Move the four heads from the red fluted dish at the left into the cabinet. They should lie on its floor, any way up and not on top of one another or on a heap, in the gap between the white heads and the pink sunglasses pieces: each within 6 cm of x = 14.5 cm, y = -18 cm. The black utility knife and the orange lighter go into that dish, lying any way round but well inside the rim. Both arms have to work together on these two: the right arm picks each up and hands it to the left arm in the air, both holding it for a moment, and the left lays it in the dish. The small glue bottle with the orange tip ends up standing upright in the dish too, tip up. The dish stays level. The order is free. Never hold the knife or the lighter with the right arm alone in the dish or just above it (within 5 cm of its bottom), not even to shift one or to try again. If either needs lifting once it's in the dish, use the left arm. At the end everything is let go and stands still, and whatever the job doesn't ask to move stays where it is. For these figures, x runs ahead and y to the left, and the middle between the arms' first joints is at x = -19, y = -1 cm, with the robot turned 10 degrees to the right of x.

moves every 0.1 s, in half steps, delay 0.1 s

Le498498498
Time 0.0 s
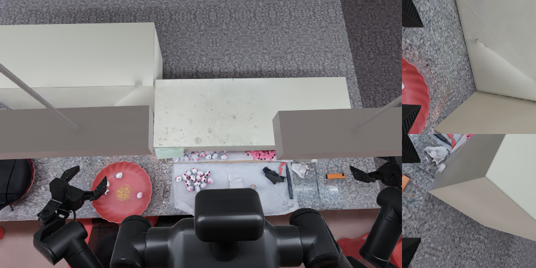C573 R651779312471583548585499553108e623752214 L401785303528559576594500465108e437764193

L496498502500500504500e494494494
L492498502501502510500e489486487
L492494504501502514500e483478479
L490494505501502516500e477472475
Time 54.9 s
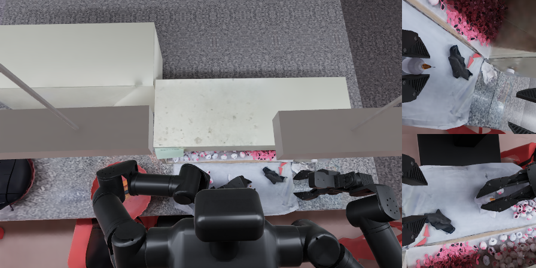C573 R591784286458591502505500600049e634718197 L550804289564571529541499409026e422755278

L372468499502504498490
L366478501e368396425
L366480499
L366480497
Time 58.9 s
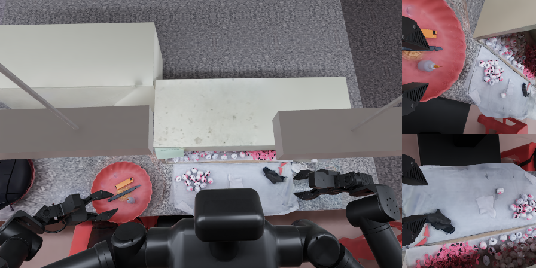C573 R591784286458591502505500600049e634718197 L418791271566571527538500408053e388685211

L488468493500500500505
L496490496
L504498498
L504500498
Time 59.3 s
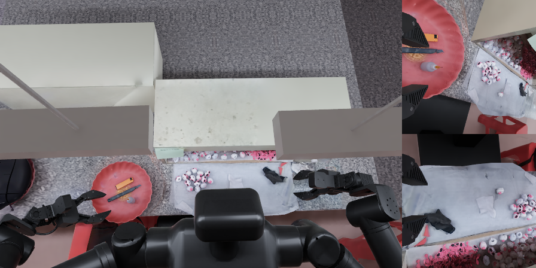C573 R591784286458591502505500600049e634718197 L415786270565571527538500408059e390681209

hold
hold
hold
hold
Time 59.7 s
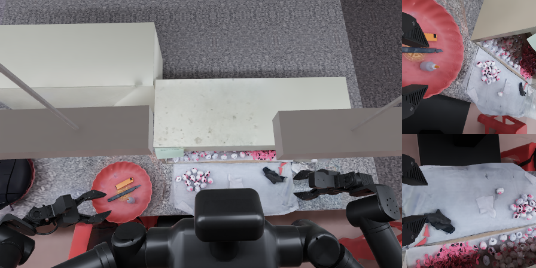C573 R591784286458591502505500600049e634718197 L415785270565571527538500408059e390681209

hold
hold
hold
hold
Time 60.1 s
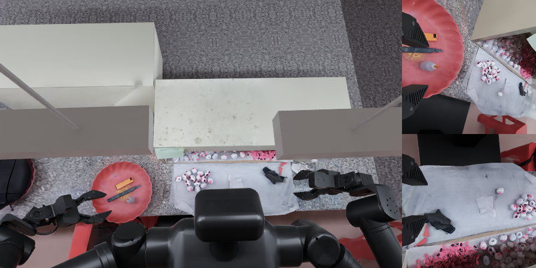C573 R591784286458591502505500600049e634718197 L415785270565571527538500408059e390681209

hold
hold
hold
hold
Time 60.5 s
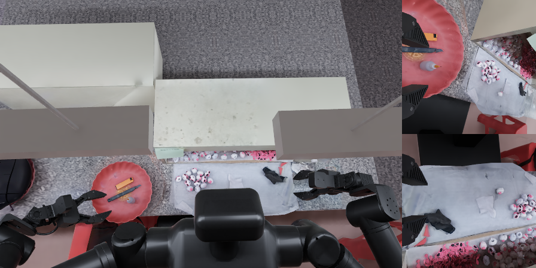C573 R591784286458591502505500600049e634718197 L415786270565571527538500408059e390681209

done
